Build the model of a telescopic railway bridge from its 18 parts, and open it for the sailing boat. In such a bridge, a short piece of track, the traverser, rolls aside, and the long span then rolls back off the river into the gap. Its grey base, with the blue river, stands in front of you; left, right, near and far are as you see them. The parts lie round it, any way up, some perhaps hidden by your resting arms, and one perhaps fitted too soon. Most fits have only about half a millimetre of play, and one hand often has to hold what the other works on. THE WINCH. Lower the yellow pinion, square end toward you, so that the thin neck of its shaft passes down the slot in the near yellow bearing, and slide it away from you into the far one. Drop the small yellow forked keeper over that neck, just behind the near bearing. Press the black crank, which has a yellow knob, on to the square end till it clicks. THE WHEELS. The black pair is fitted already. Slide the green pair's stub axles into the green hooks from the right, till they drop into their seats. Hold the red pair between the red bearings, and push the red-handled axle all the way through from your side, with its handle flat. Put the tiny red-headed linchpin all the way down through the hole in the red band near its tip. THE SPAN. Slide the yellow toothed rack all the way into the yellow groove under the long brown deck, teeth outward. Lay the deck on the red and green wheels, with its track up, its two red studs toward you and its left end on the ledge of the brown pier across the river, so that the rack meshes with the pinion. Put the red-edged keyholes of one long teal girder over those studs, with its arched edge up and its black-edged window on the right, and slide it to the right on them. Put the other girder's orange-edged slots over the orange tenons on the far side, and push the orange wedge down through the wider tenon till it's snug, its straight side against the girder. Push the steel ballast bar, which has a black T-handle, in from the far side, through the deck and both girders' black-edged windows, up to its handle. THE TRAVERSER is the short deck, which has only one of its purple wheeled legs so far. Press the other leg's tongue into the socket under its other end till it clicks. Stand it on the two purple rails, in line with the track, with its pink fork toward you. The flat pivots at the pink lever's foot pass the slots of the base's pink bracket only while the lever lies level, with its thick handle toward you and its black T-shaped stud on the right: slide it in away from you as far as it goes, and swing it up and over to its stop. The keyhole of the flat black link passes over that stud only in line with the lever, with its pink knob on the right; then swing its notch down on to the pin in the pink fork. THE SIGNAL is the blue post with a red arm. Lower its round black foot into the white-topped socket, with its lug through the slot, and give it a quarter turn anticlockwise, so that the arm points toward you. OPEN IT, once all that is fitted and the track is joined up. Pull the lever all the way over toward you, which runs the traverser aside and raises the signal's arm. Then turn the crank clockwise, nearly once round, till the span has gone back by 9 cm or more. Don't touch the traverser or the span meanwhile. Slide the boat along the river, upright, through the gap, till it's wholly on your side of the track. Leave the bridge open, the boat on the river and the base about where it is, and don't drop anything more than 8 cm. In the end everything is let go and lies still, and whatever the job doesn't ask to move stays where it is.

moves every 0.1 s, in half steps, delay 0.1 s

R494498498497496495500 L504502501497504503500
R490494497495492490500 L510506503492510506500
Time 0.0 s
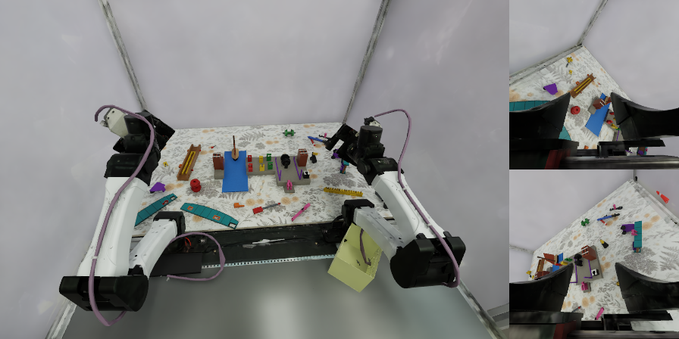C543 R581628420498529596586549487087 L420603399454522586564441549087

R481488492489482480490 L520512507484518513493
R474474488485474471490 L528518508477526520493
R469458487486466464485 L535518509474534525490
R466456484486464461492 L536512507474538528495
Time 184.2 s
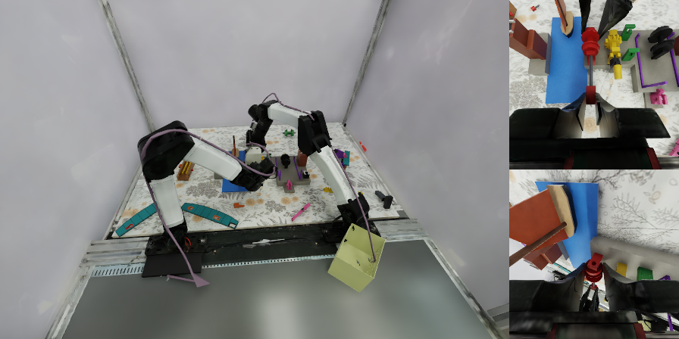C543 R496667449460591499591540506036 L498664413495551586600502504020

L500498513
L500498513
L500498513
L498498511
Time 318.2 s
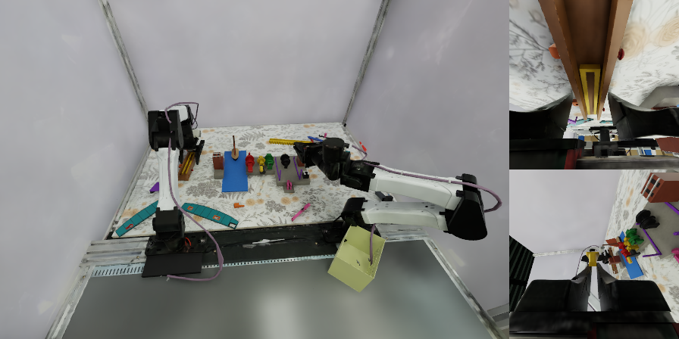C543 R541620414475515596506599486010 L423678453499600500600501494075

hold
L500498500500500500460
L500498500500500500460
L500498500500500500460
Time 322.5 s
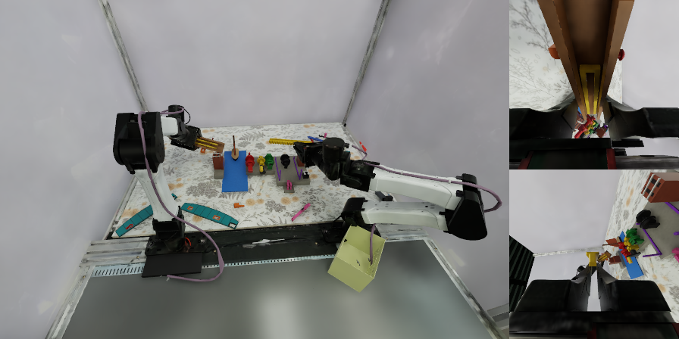C543 R541620414475515596506599486010 L439649456500568573525429566048

L587414488549512479490
L583412489551510481490
L565412498547508482490
L590412490545514478490
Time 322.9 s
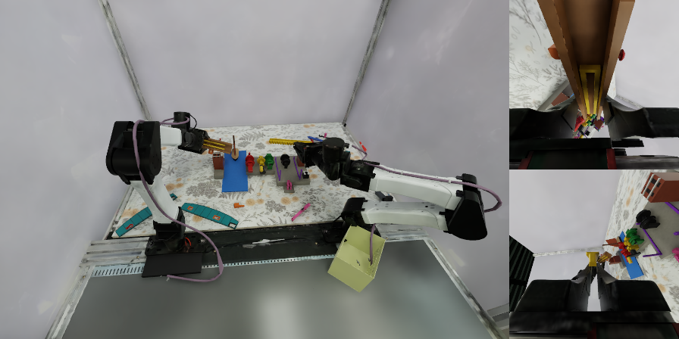C543 R541620414475515596506599486010 L446646452501559581523421557048

L616412481546522474490
L640408470547526469490
L637412475541532467490
L631418483533536465490
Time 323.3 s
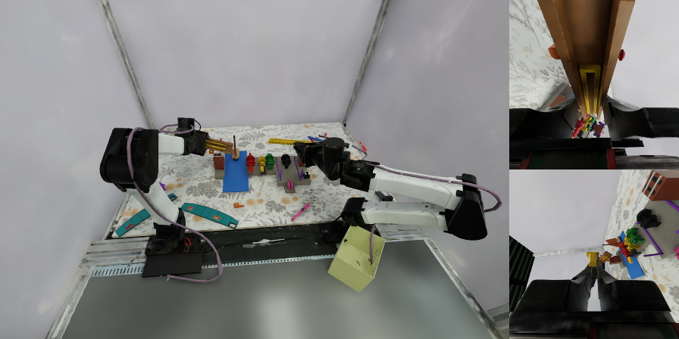C543 R541620414475515596506599486010 L449644449495549587524416549048

L620422489528538464490
L605432479530528468490
L574428479536508470490
L577416474544502470490
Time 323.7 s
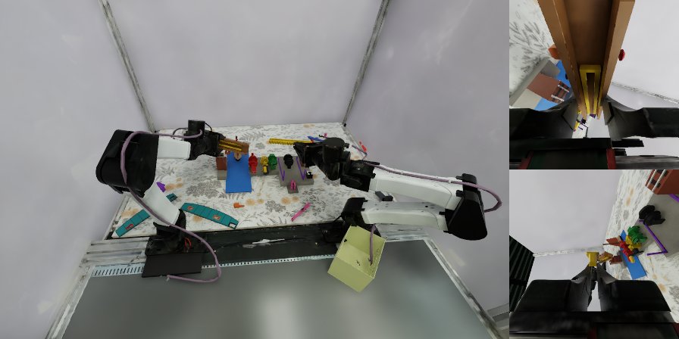C543 R541620414475515596506599486010 L468643444518546587520412543048

L561406487545498472490
L545394497547492469490
L533396502546488468490
L531402498546486468490
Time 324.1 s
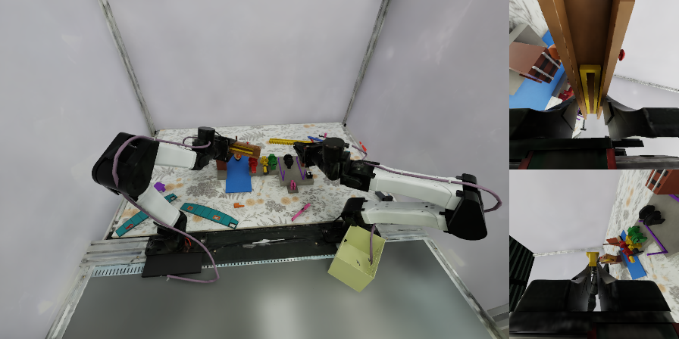C543 R541620414475515596506599486010 L479640439525537589514407535048

L525408498540488471490
L519408503538488472490
L510410506535488475490
L509416505532488475490
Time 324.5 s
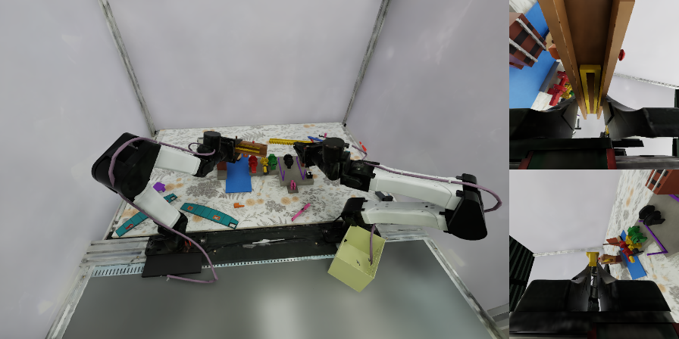C543 R541620414475515596506599486010 L485637436528529592507404528048

L507426504530490478490
L507430501528492477490
L500434506525490480490
L500438506524490481490
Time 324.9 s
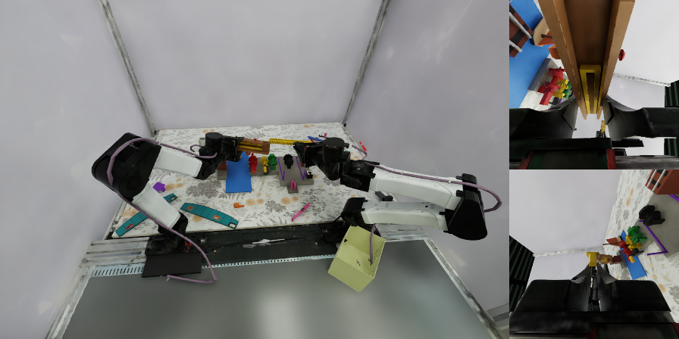C543 R541620414475515596506599486010 L488635435528524593502403524048

L505440504524492481490
L506444502524492481490
L502448504521492484490
L495448506520492486490
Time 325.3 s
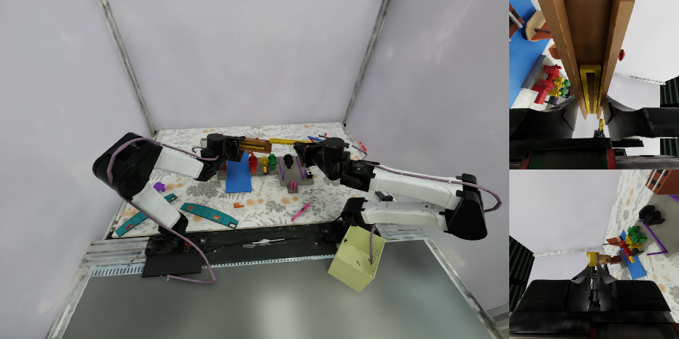C543 R541620414475515596506599486010 L490634434529521593500402522048

L489446509520492486490
L489446509519492484490
L489446509519492484490
L492448509517494486490
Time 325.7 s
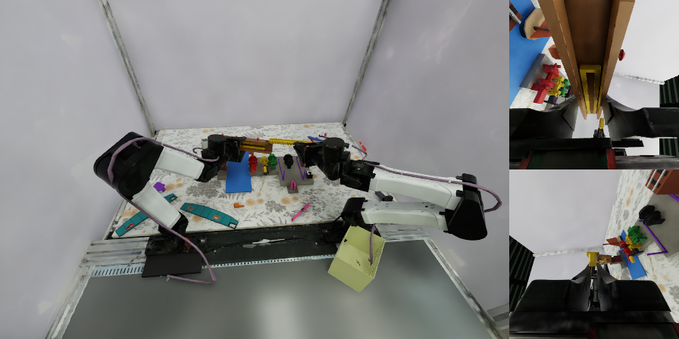C543 R541620414475515596506599486010 L490634434528520594499402521048

L493450508519494487490
L495450506518496489490
L496454505515496489490
R502508501 L498460506513498490490
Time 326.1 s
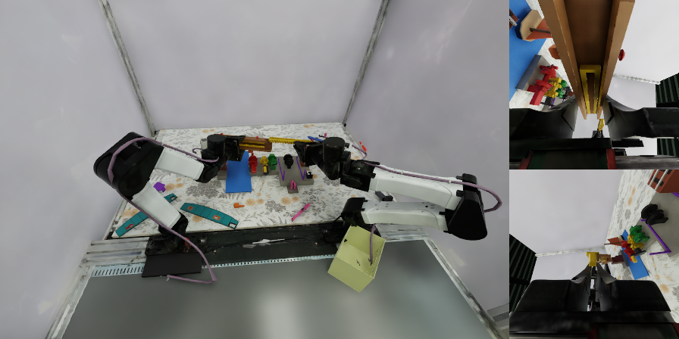C543 R541619414474514596503599487010 L490632434527517595497402519048

R502512501 L500466503511498491490
R500514500498500493491 L500470503509500492490
R501518498497500492491 L500476503508500494490
R501520498497500492491 L500480500507500495490
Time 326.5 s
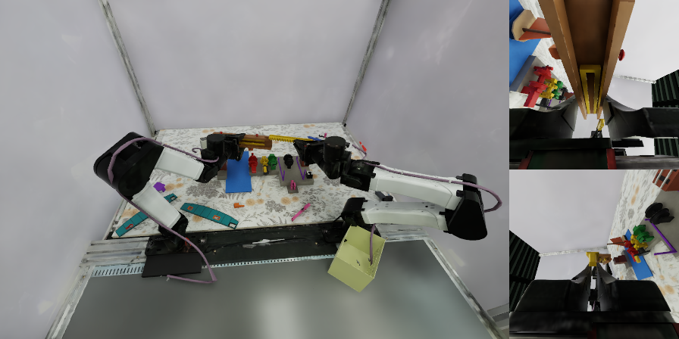C543 R541617414474512596501599488010 L489630435527514595496401516048

R503522500495500490491 L500482500504500495490
R503524500495500490491 L500484500
R501524498495500490491 L500486500
R501522498497500492491 L500486500
R501520498497500492491 L500486500
R501520498497500492491 L500486500
R501520498497500492491 L502486501
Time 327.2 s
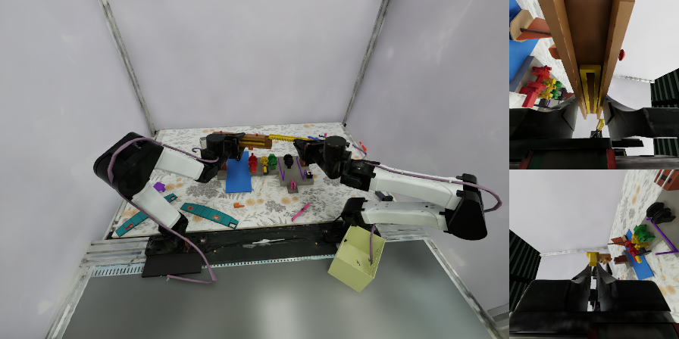C543 R541617414474512596501599488010 L489630435527513595496401515048

R503520500497500492491 L502488501
R503520500497500492491 L502488501
R503520500497500492491 L502488501
R503520500497500492491 L502488501
R502510501497500492491 L502488501
R502502501497500492491 L502490501
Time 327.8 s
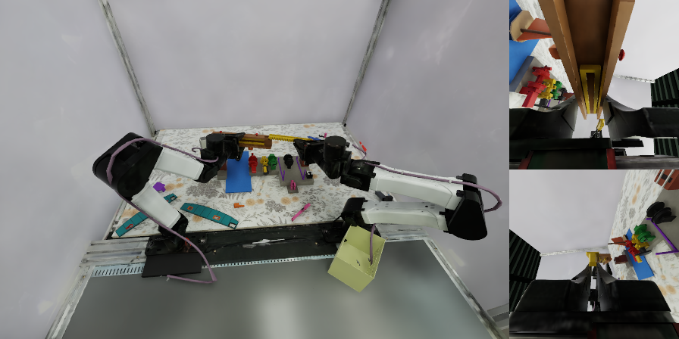C543 R541617414474512596501599488010 L489629434527514595496401515048

R500492503497500492491 L502490501
R500482506498500493491 L503488503
R500474506498500493491 L502490501
R499468504 L503492503
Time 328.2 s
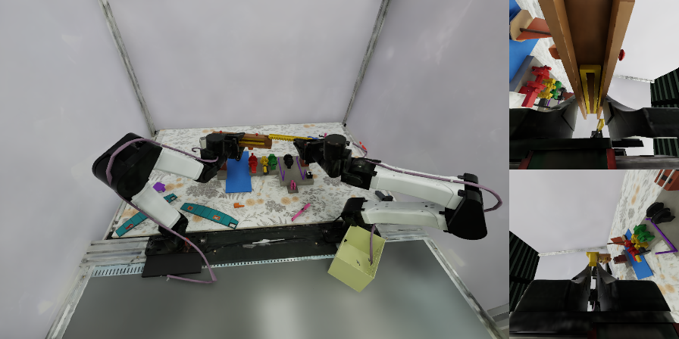C543 R541616414474514596503599487010 L489629434527513595495401515048

R505466504 L503492503
R510466501 L503494503
R518472500 L502496501
R524474500
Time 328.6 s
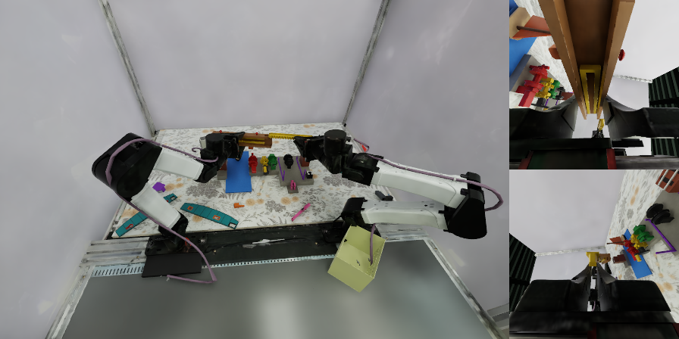C543 R541614414474516595506599485010 L490628434527513595494401515048

R527482499 L499498504
R524490497505502504491 L499498504
R511494496505500510491 L497506503
R500458497515498529491 L496554499489500519490
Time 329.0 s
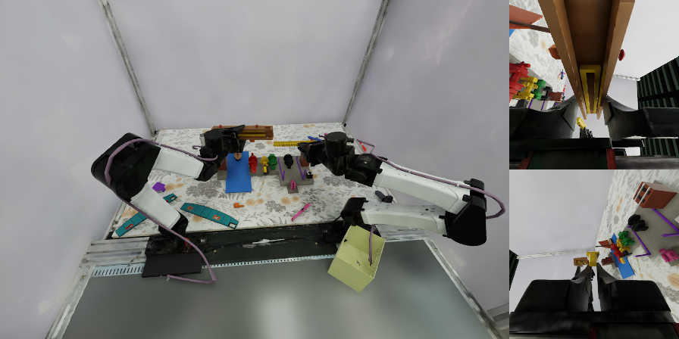C543 R546625413478527594521595477010 L490617435528499596482402504048

R493434502520500538491 L497588497479500527490
R490424505523500541491 L497590497478500526490
R488418508523500544491 L498590496478500526490
R488416508525502545491 L498584496478500523490
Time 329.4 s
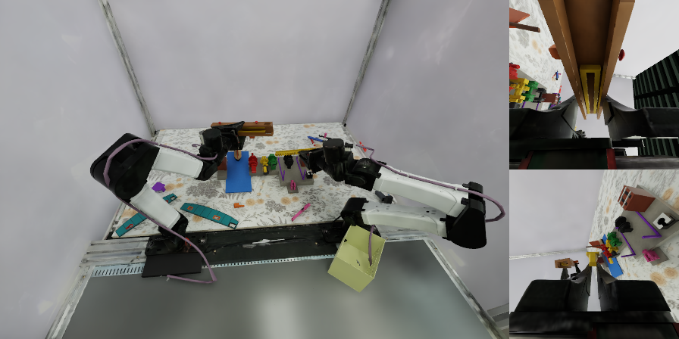C543 R547630412479530593525594475010 L490619435527501596486401505048

R487408510526502546491 L498566496482500518490
R485402511528502548491 L498540499488500511490
R484396510529502549491 L498518499495500503490
R482392511528502550491 L500506500
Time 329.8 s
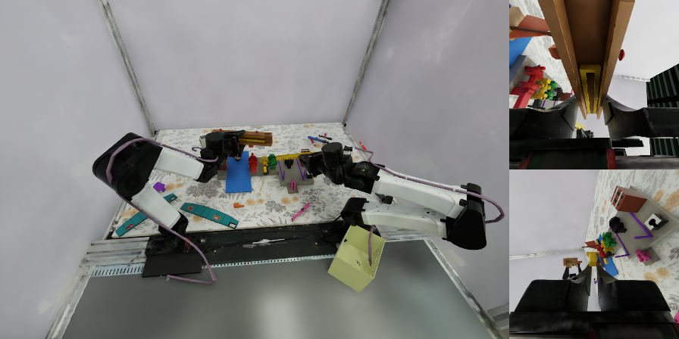C543 R548634412479532593527593474010 L490627435527511596494401513048

R482388511528502550491
R483384514528502550491 L500494500
R483384514528502550491 L500494500
R483384514528502550491 L500494500
R483384514528502550491 L500494500
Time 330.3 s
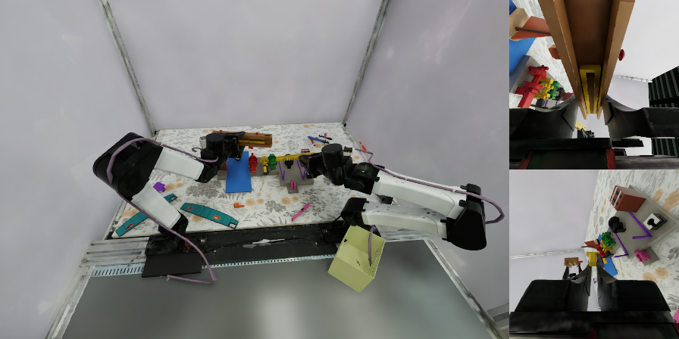C543 R548634411479531593526593475010 L489628435527512596494401514048

R484388513528502548491 L500494500
R484400513524502542491 L500494500
R484412510521502537491 L500494500
R487424510519502530491 L500494500
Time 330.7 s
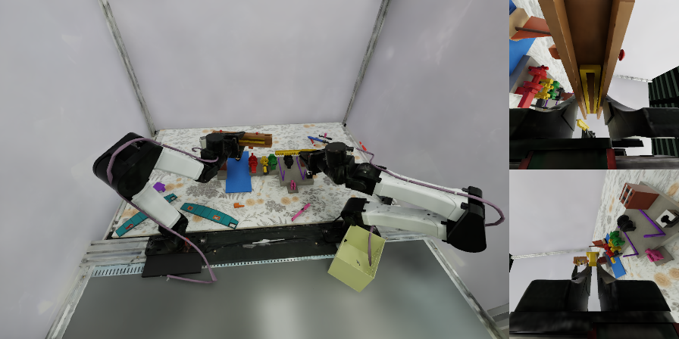C543 R547628412476524594516596479010 L489628435527512596494401514048

R491434508516500524491 L500494500
R492446506513500519491 L500494500
R495462503510500513491 L500494500
R496476502506500508491 L500494500
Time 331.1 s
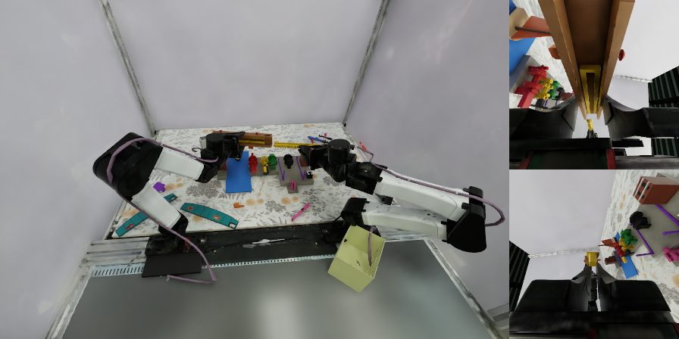C543 R546621413475517595507599484010 L489628435527512596494401514048

R499490502 L502494501
L500494500
L500494500
R500504500 L500496500
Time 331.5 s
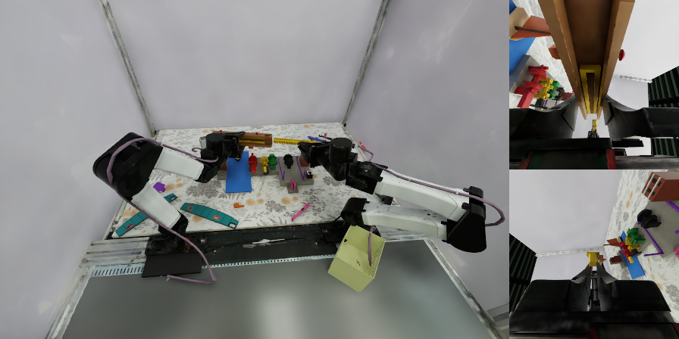C543 R545619413474514596505599486010 L489628435527512596494401514048

R500506500 L500496500
R500506500 L500496500
R500506500
R500506500
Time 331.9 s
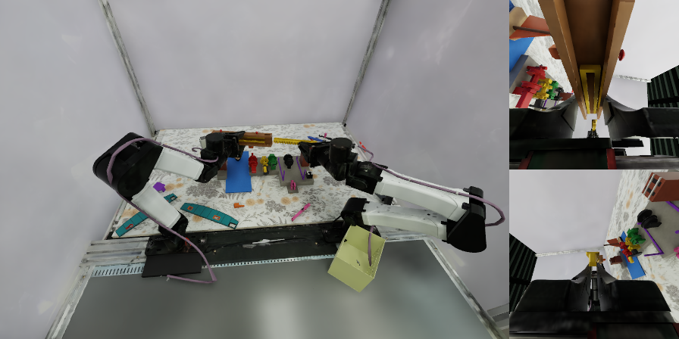C543 R546619413475515596505599486010 L489628435527511596493401513048

R500504500
R500504500
R500504500
R497508503
R495510509500496497491
R491512513501496496491
R487512515503494497491
R480510514503494497491
R477510512501492498491
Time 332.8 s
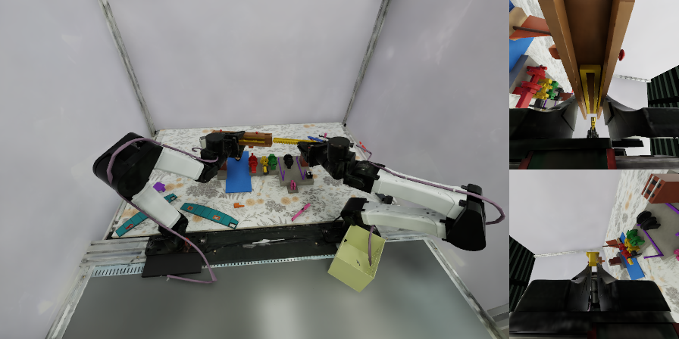C543 R544620415475515596506599486010 L489628435527511596493401513048

R481512507501494498491
R484508507503494500491
R485504505
R486506507
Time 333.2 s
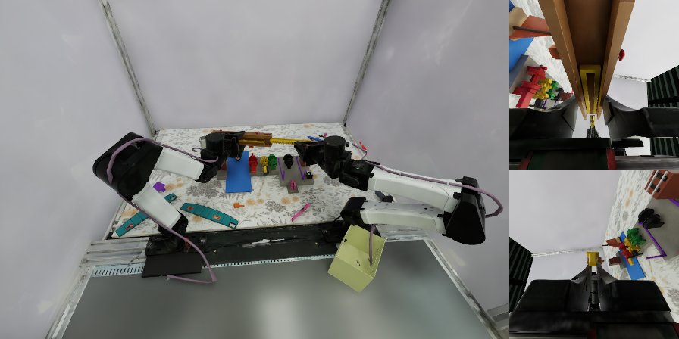C543 R542621416474515595506599486010 L489628435527511596493401513048

R484510507
R484510507
R489508504
R493504502
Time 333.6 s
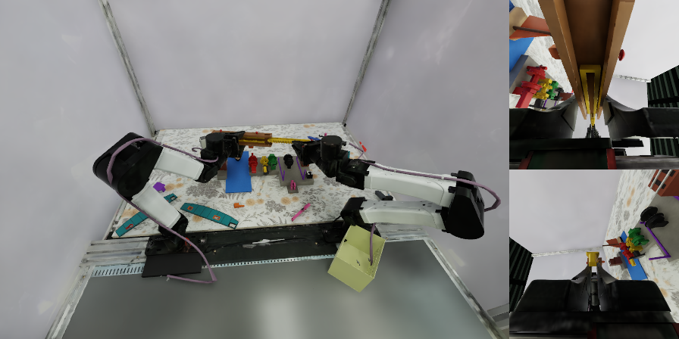C543 R540622418474516595506599486010 L489628435527511596493401513048

R497502497
R497502497
R497504497
R498504499
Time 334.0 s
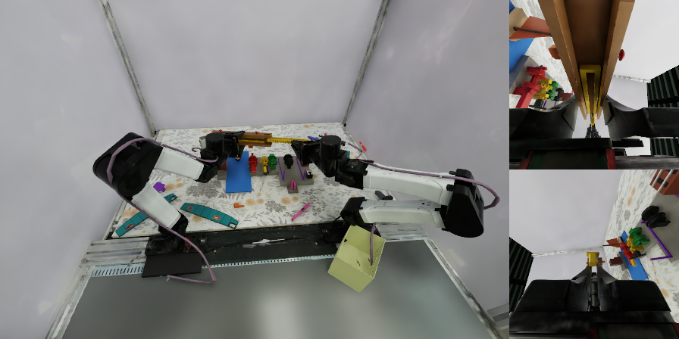C543 R540621418474515595506599486010 L489628435527511596493401513048

R500506497
R500508497
R500512497
R501510498
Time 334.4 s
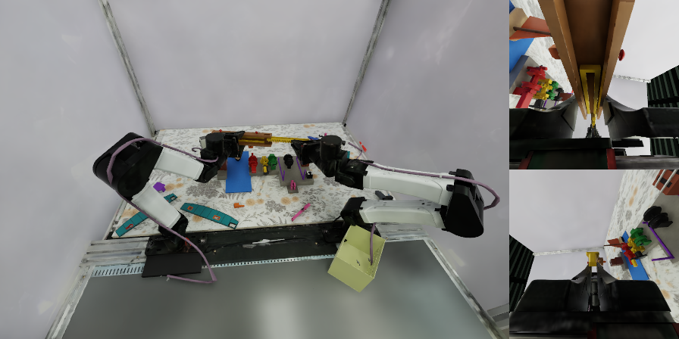C543 R540621418473514595506599487010 L489628435527511596493401513048

R501506498
hold
hold
hold
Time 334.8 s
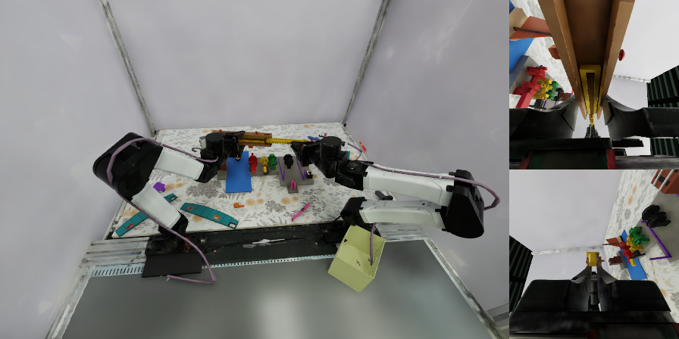C543 R539622418472514595507599487010 L489628435527511596493401513048

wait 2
R499502504
R498502509
R491502511
R487504512
R487502510
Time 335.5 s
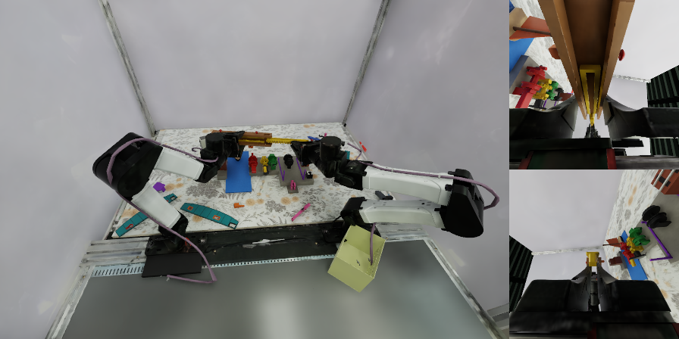C543 R539623418472515595507599487010 L489627435527511596493401513048

R486496507
R485492505
R482490506
R479490509
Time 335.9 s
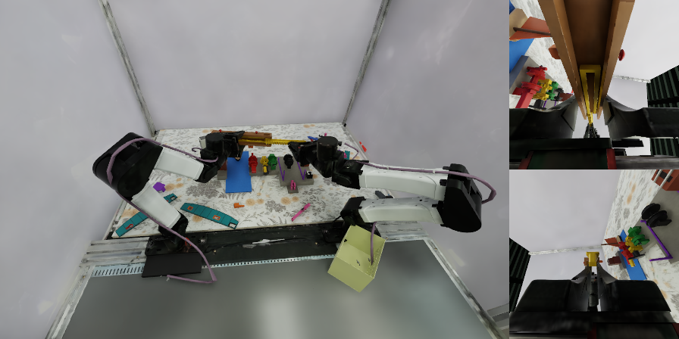C543 R537624419472515595508599486010 L489628435526511596493401513048

R478490507
R476490506 L504500498
R475488505 L507500498
R476486503 L508498497
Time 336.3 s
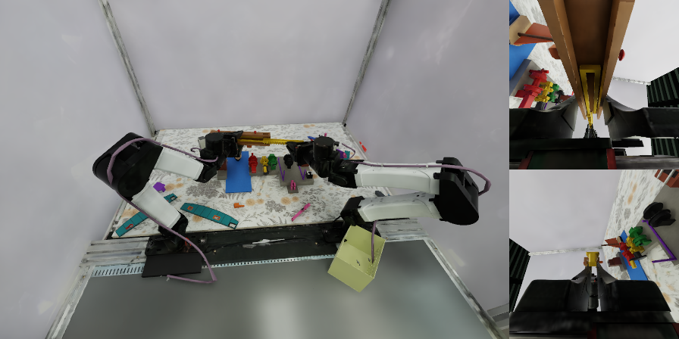C543 R535624420473515595508599487010 L487628436523512597493401514048

R479486500 L511496496500506500490
R482486500 L512496495500508500490
R484484500 L514496493500508500490
R484484500 L514496493501508498490
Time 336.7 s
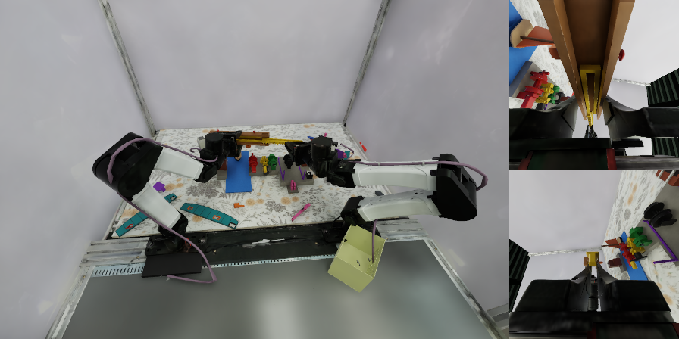C543 R535624421474514596508599487010 L487628436522512597493401514048

R484486500 L514496493501508498490
R484484500 L514496493501508498490
R500500500500500500491 L514496493501508498490
L515496495501508498490
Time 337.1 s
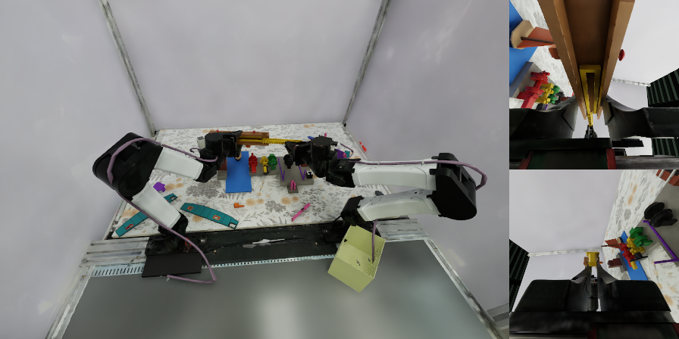C543 R534624421474515596508599487010 L486628436522512597493401513048

L515496495501508498490
L515496495501508498490
R504502498 L515496495501508498490
R508502497 L515496495501508498490
R512500495 L514496493501508498490
R516502493 L514496493501508498490
R515504495 L512498495500506500490
R511504496 L508502497
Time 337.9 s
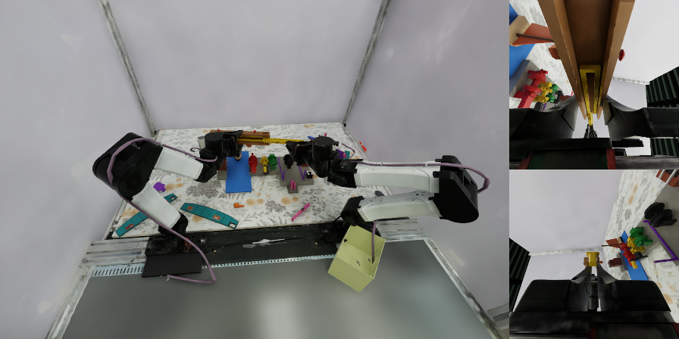C543 R536623420474514595508599488010 L488627436525510596492401513048

R511504499 L504504498
R510498501 L500504500
R509496502 L499504502
R506496502 L496504502
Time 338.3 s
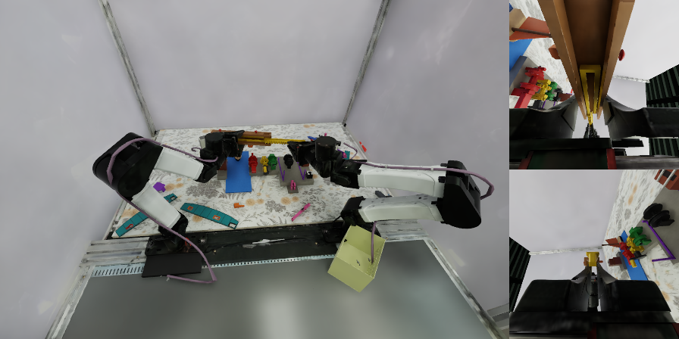C543 R537623419473515595508599487010 L489627435527510596492401513048

R505496504 L495504503
R505496504 L495504503
R506496502 L495504503
R505496504 L495504503
R505494504 L495502503
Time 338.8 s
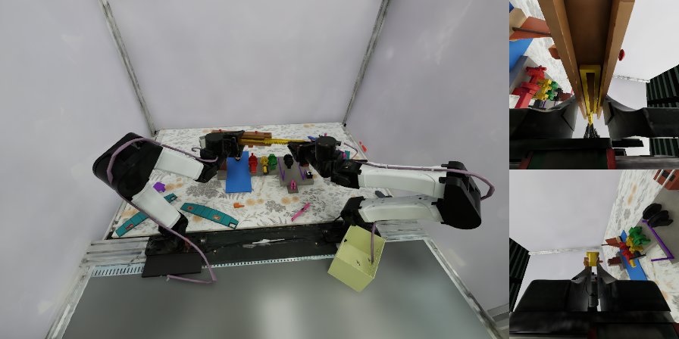C543 R537623419473515595509599487010 L489627435527511596493401513048

R503494503 L495500503
R503492503 L495500503
R503492503 L495498503
R503492503 L496498505
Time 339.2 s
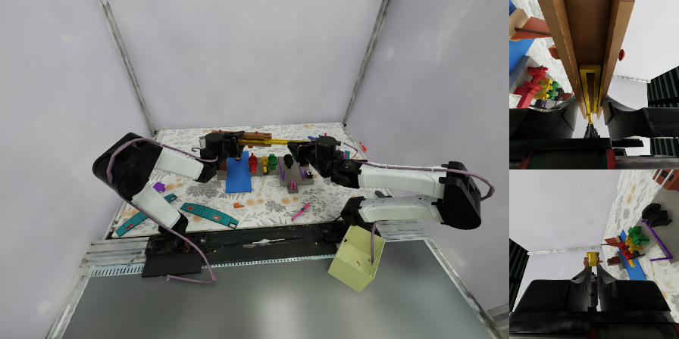C543 R537623419472515595509599487010 L489628435527512596493401514048

R503492503 L496498505
R503492503 L496498505
R503494503 L496498505
R503494503 L496498505
R503494503 L495500503
R502496501 L496500502
L496502502
L496502502
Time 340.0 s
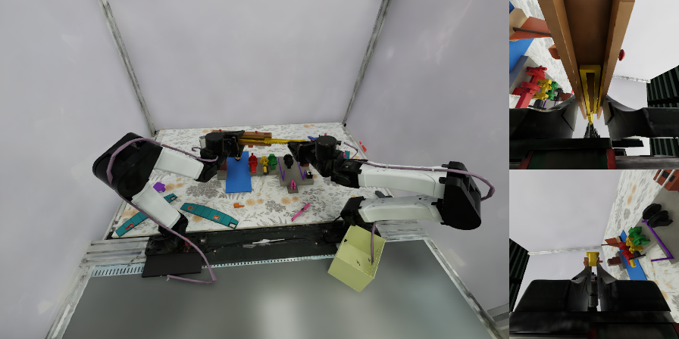C543 R537623419472515595509599487010 L489627435527511596493401513048

L496502502
L496502502
L496502502
L496502502
L496502502
L496502502
L496502502
R504496498
R507496495
R510496495
R511498493
R508502494
R505508494
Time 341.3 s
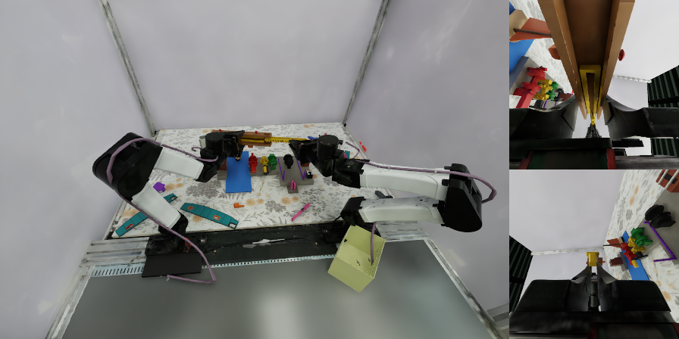C543 R538620419474513596507599488010 L489627435526511596494401513048

R501514496495498493491
R498512496495498496491
R498512496
R498512496
